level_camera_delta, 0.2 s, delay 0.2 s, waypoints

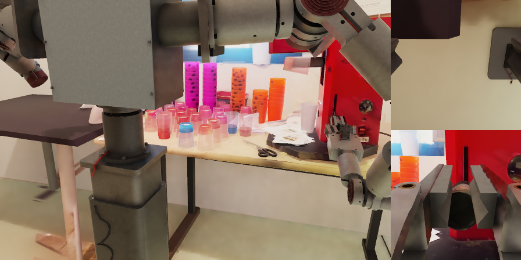R 473 276 962, 27 -24 93, 96 -1 -28, 15. L -503 272 1239, -2 100 -3, 94 1 -34, 82. Camera 456, 0 30 95, 100 1 0

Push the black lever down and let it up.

R501520500501500502499 L500500500
